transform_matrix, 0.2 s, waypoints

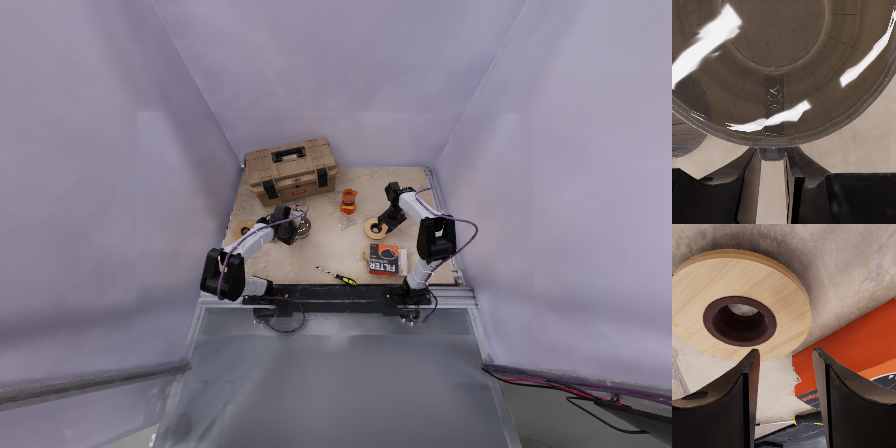R 305 -228 68, 3 -6 -100, -77 -64 2, 39. L 246 221 52, 32 -19 -93, -51 -86 1, 15. Camera -162 16 961, 48 -1 -88, 0 -100 1
right matrix: 0.641 -0.767 0.029 0.305 -0.765 -0.641 -0.059 -0.228 0.064 0.016 -0.998 0.068; gripper: 0.039
left matrix: 0.799 -0.510 0.318 0.246 -0.471 -0.860 -0.194 0.221 0.373 0.005 -0.928 0.052; gripper: 0.015

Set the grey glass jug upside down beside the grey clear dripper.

right matrix: 0.641 -0.767 0.029 0.303 -0.765 -0.641 -0.059 -0.229 0.064 0.016 -0.998 0.053; gripper: 0.066
left matrix: 0.796 -0.510 0.327 0.248 -0.468 -0.860 -0.203 0.220 0.385 0.009 -0.923 0.055; gripper: 0.045
